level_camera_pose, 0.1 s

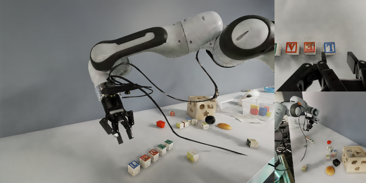R -41 260 443, 40 81 -44, -74 0 -67, 42. Camera 372, 0 19 98, 100 -1 0
R490565361540581456426500433042

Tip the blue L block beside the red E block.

R490565361540581457427500432042
